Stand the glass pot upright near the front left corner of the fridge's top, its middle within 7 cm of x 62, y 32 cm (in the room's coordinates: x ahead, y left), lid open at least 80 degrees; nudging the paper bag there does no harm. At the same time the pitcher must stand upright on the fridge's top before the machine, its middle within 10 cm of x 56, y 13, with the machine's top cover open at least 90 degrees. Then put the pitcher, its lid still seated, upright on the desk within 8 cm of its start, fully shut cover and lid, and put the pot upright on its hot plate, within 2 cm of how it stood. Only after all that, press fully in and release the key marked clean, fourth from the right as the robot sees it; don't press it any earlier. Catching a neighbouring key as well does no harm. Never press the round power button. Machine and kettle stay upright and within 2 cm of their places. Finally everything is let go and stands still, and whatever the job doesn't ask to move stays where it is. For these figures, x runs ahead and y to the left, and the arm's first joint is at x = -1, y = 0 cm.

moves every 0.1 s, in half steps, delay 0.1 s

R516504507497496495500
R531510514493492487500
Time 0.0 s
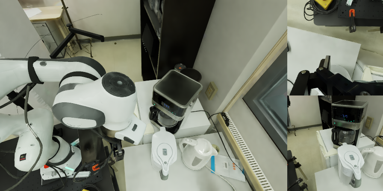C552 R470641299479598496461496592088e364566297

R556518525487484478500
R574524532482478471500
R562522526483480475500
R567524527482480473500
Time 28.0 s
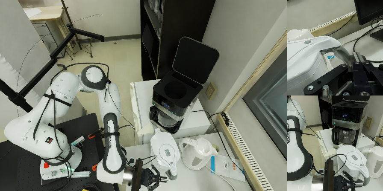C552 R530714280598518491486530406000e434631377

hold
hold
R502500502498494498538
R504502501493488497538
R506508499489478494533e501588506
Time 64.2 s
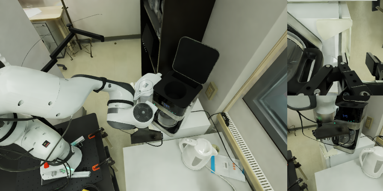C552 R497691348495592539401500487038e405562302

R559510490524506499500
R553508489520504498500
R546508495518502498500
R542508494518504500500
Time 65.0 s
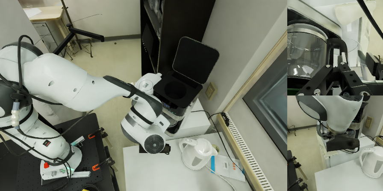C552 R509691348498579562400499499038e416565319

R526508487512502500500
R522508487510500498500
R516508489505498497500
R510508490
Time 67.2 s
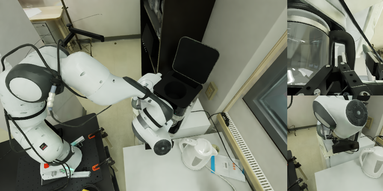C552 R511698360491570571401499488038e427573332

R501518536
R500512531
R499506527
R498504523
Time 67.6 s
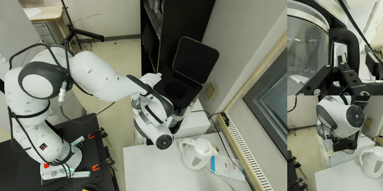C552 R511701367489569571401499485038e430576336

R500504518
R499504516
R499506516
R499508516
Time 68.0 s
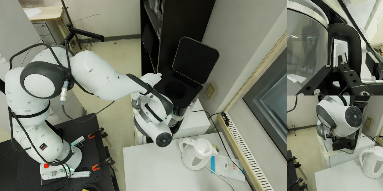C552 R510701370488568572401499484038e430576336

R501508514
R502508508494502499500
R503508504494504499500
R504506499494504499500
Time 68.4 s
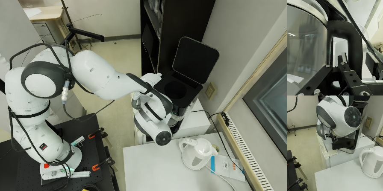C552 R510701372488568573401499484038e430576337

R504506499494504499500
R504506499494504499500
R502506500494502499500
R500504500
hold
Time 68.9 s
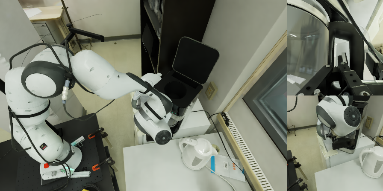C552 R510702372489569572401500484038e430576337

hold
hold
hold
hold
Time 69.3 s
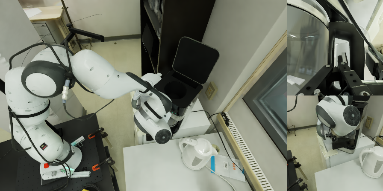C552 R510702373489569571401500485038e429576337

hold
hold
hold
hold
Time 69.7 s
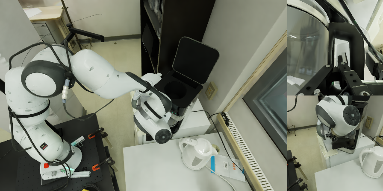C552 R510702372489570571401499485038e429576337

R500500498500500500463
R500498498500500500463
R498498498500500500467
R496498501500500500478
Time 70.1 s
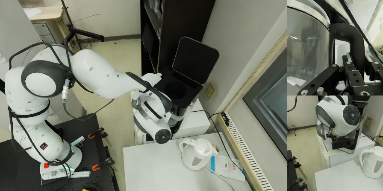C552 R510703372489570571401499486020e429576337

R498496500502498500481
R498496500502498500481
R498496500502498500481
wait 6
R498492500
R498486498
R487484484
R476480472502496500490
R460480451
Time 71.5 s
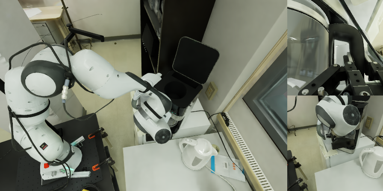C552 R510703371488571570401499485020e429575337

R444478436
R432478426
R425478421506502499490
R428478427505502497490
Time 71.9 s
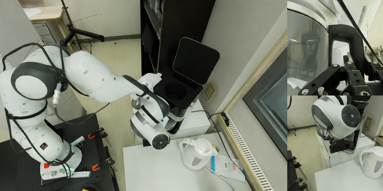C552 R502703361486571569402497483020e426573332

R431478430505502497490
R434474434507504496490
R438470435507504495490
R440466435509506494490
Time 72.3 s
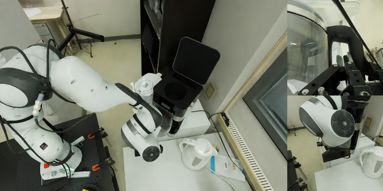C552 R491704349484573567402496482020e422568324

R442460436511506494490
R447458441511506494490
R445436458513510491490
R446410476514512489490
